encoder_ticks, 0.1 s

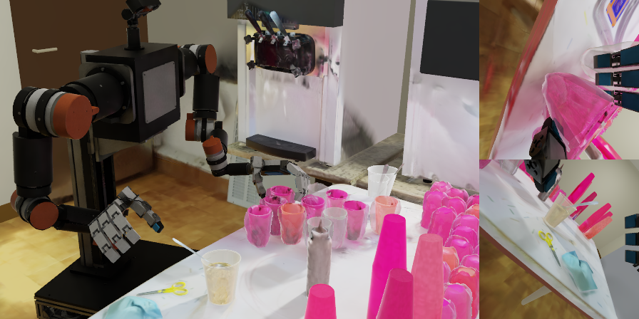R joints 86 -86 29 69 -97 -130 -31, 278 -477 138, 78 0 -62, 1 100 2, 141, tips -102 -34 150, -162 -199 128, -134 -218 125, -105 -237 123. L joints -96 -113 158 -60 -71 -67 49, 511 17 82, 22 -53 -82, 92 39 -1, 78, tips -101 53 142, -120 148 144, -91 163 142, -60 172 138. Camera 981 -1682 862, -32 88 -34, 94 34 0
3030,1069,2379,2835,941,567,1690,141,-102,-34,150,-162,-199,128,-134,-218,125,-105,-237,123,960,767,3848,1363,1235,1289,2605,78,-101,53,142,-120,148,144,-91,163,142,-60,172,138

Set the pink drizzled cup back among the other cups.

3030,1069,2379,2835,941,567,1690,141,-102,-34,150,-163,-199,128,-135,-219,125,-105,-237,123,964,766,3860,1361,1229,1279,2611,82,-101,53,142,-120,148,144,-91,162,142,-60,172,138
